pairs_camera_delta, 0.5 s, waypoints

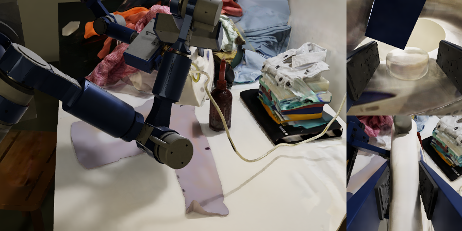R 58 -175 1279, 16 18 97, 97 18 -19, 26. L 51 -147 1295, 85 37 -37, -52 72 -46, 64. Camera 842, 0 -86 -51

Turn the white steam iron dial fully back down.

R: position x=+0 y=+0 z=+0 rotation rx=+0.0 ry=+0.0 rz=+0.0 grip=-11 | L: position x=+0 y=+3 z=-2 rotation rx=-3.3 ry=-19.9 rz=-27.0 grip=+1
